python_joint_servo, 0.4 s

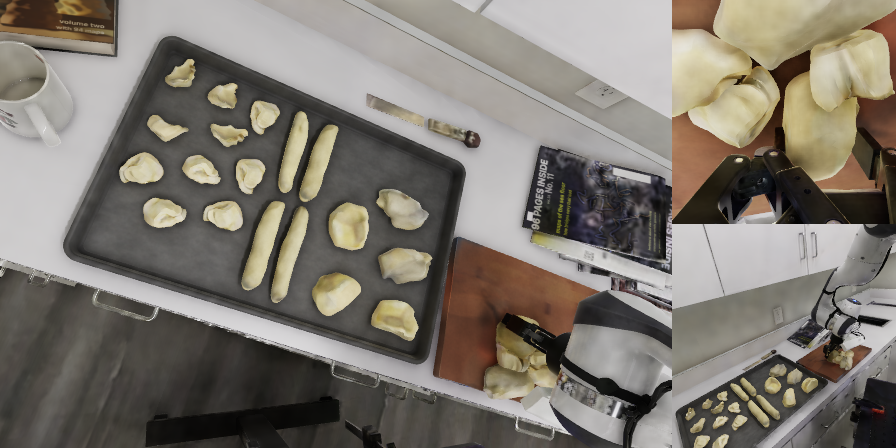R joints -59 28 19 -134 62 180 -77, 390 -383 42, 34 -11 -93, 49 87 8, 54. Camera 449 200 724, 19 -32 -93, -7 -95 32
arm.servo_j([-1.025, 0.485, 0.328, -2.341, 1.081, 3.137, -1.335])
arm.gripper.move(0.054)

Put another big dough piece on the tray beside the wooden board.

arm.servo_j([-1.004, 0.482, 0.306, -2.341, 1.061, 3.124, -1.314])
arm.gripper.move(0.005)
